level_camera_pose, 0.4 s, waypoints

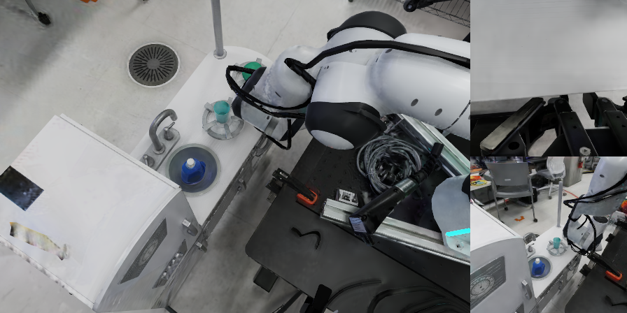R 160 1128 559, 1 98 22, 52 -19 83, 23. Camera 1081, 0 94 35, 100 0 0
R540782390501598522552481583023

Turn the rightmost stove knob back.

R541777386501598521553482583053
